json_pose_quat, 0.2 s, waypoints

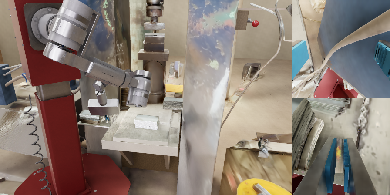R 256 36 7, 31 49 -82, 84 -53 0, 8. L 255 454 475, 55 -4 -83, 47 -81 35, 74. Camera -160 -951 550, 52 77 -37, 83 -56 0
{"right": {"position": [0.256, 0.036, 0.007], "rotation": [0.144, -0.835, -0.460, -0.266], "gripper": 0.008}, "left": {"position": [0.255, 0.454, 0.475], "rotation": [0.105, 0.914, 0.286, 0.269], "gripper": 0.074}}

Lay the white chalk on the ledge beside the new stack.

{"right": {"position": [0.256, 0.035, 0.002], "rotation": [0.145, -0.837, -0.457, -0.265], "gripper": 0.003}}
